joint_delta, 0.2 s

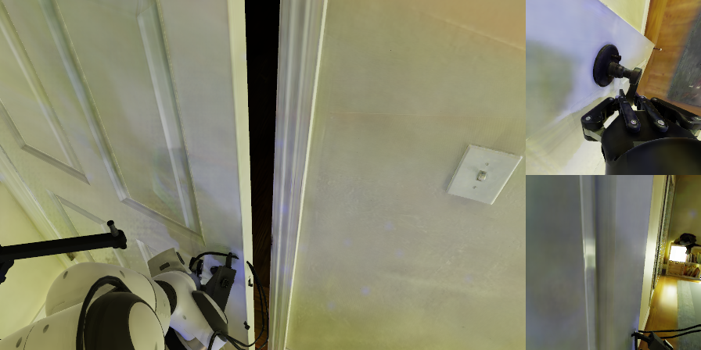R joints 69 48 -27 -126 -22 202 -31, 449 432 -54, 43 27 -86, -83 -25 -50, 19. Camera 146 2 991, 50 37 -78, 60 -80 0

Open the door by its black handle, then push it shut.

R474501519505487502508481
